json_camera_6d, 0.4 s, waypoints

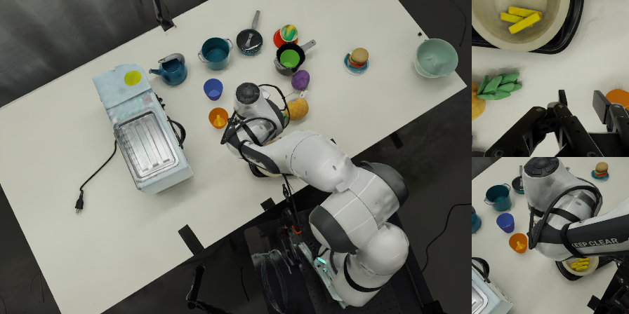R 42 -119 1318, 3 17 98, -99 16 1, 36. Camera 1389, 0 -22 -98
{"arm": {"position": [0.042, -0.119, 1.318], "rotation": [0.160, 0.972, -0.174, -0.986, 0.164, 0.006], "gripper": 0.036}}

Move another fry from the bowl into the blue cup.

{"arm": {"position": [0.114, -0.072, 1.328], "rotation": [0.150, 0.918, -0.367, -0.985, 0.170, 0.021], "gripper": 0.037}}
